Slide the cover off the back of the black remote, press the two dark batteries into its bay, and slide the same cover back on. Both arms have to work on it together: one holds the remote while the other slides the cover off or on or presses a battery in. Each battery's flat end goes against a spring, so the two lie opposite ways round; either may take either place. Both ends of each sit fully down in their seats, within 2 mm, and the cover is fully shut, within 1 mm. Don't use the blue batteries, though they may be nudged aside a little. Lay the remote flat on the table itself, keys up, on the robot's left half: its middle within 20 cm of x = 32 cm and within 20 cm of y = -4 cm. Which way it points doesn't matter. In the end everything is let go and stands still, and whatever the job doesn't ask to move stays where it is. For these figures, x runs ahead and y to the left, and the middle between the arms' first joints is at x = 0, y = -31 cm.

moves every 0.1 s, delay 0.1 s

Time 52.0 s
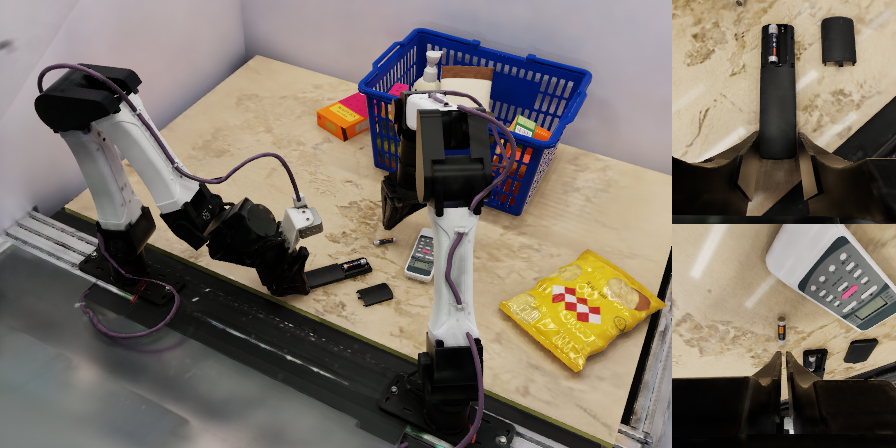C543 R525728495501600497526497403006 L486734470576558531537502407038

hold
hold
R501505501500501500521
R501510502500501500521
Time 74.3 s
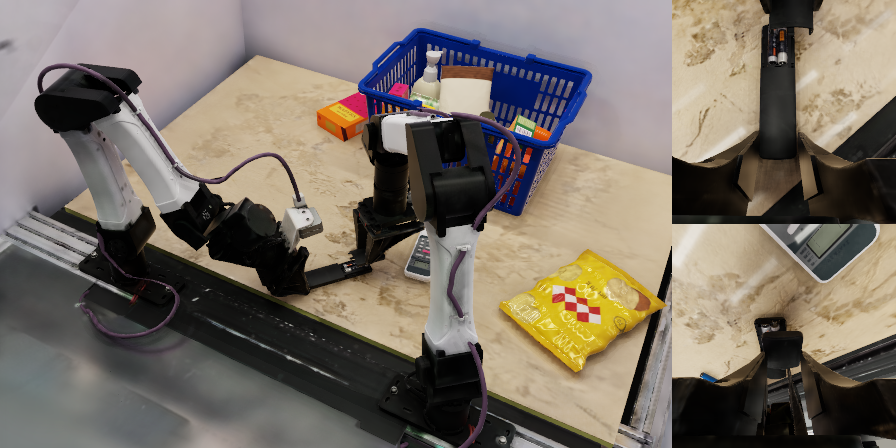C543 R514728476502600495536495407037 L486734470576558531536502407038

R493510508
R493508507
R494510504
R495512502
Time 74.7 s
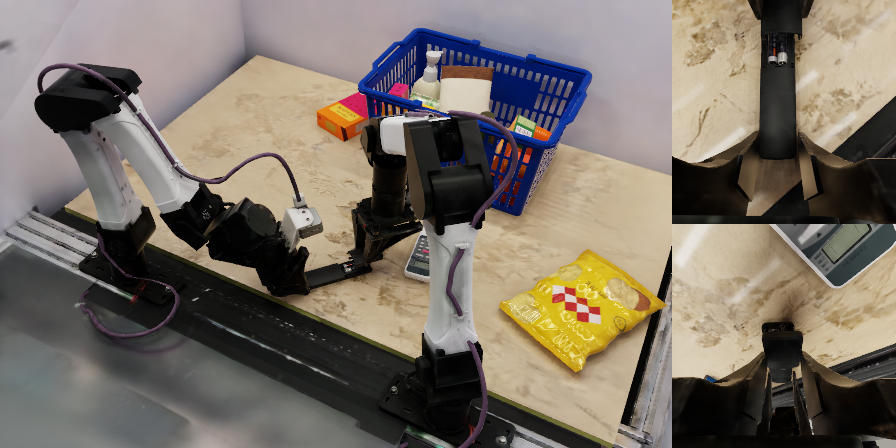C543 R513729478501600498536498407037 L486734470576558531536502407038

R495514500
R495515500
R495515500
R495512500
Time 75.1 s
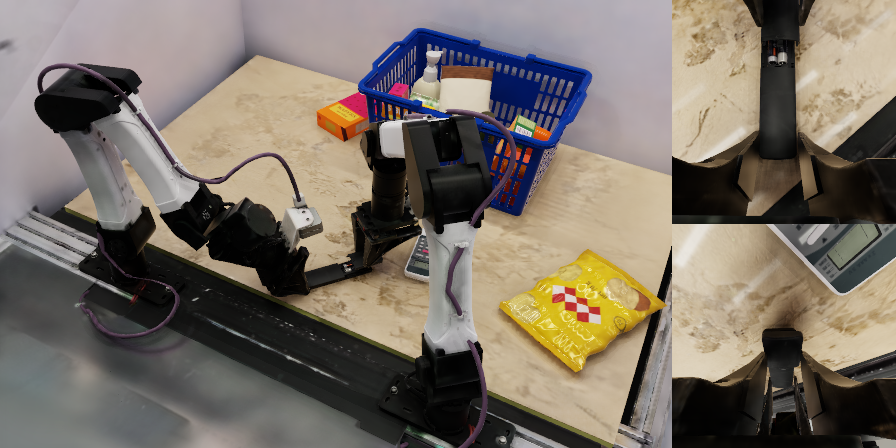C543 R513732478502600498536497407037 L486734470576558531536502407038

R495508500
R495506500
R495505500
R495505499
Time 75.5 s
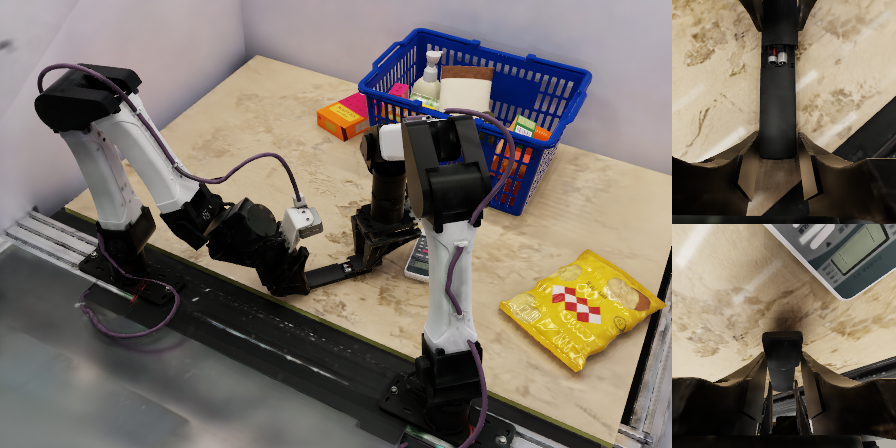C543 R513733479501600498536498407037 L486734470576558531536502407038

R495505499
R496504499
R498503499
hold
